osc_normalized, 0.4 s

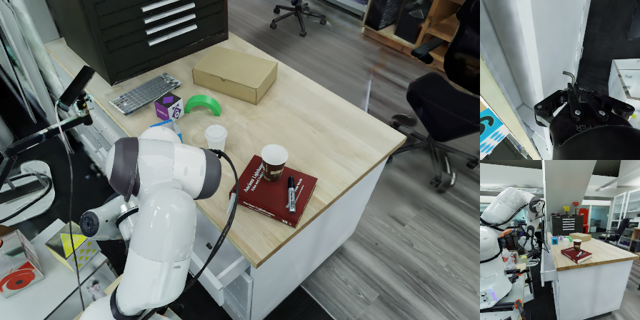R 295 415 -119, 53 12 -84, -85 14 -51, 9. Camera -40 -262 1017, 52 41 -75, 62 -78 0

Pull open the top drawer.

[-0.161, 0.030, 0.000, 0.010, 0.022, -0.001, 1.00]
